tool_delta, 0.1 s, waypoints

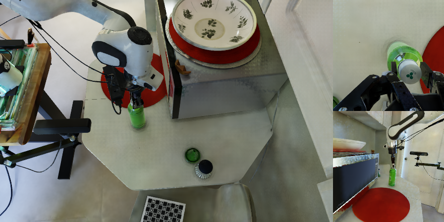R -118 820 480, -15 99 -5, -33 0 95, 40. Camera 1018, 1 88 47, 100 -1 0

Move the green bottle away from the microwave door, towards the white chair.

R500500500500500500460
